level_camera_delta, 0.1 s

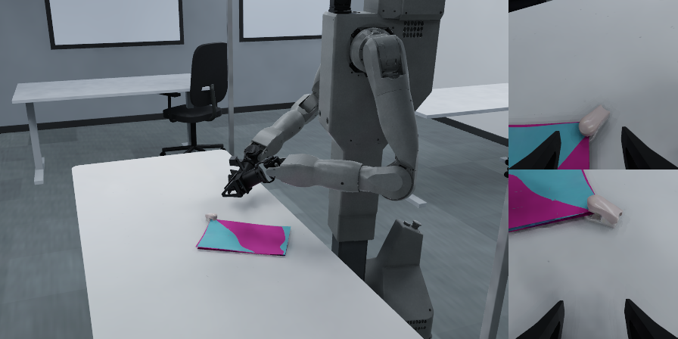R -78 809 1937, -36 52 -77, -91 -1 42, 49. L -105 737 1781, -85 51 15, 17 0 99, 49. Base. Camera 869, 0 34 94, 100 0 0

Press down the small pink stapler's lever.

R500500500500500500501 L499499499500500500501 B500500500
